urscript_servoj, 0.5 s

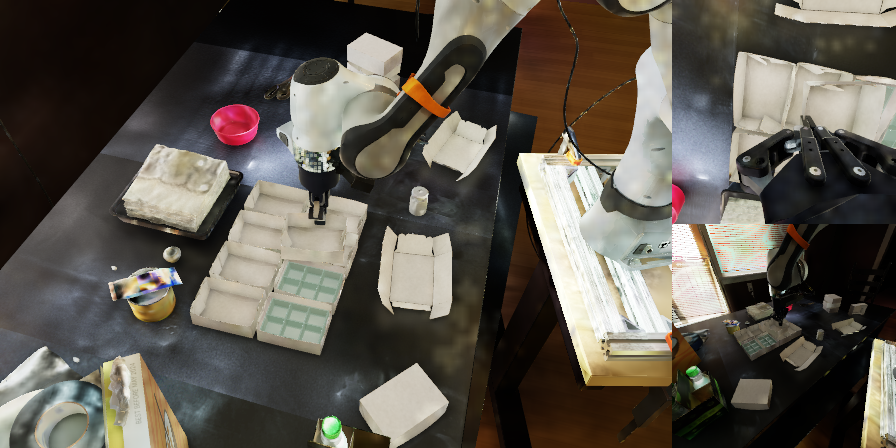R joints 4 28 -5 -116 2 144 6, 601 -5 92, -1 -2 -100, 12 99 -2, 2. Camera 580 717 916, -1 -65 -76, -100 1 0
servoj([0.0761, 0.4862, -0.0841, -2.0296, 0.0294, 2.5084, 0.1097])
rq_move(249)

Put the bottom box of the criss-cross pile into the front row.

servoj([-0.1326, 0.3603, -0.1692, -2.2187, 0.0943, 2.5761, -0.0938])
rq_move(255)
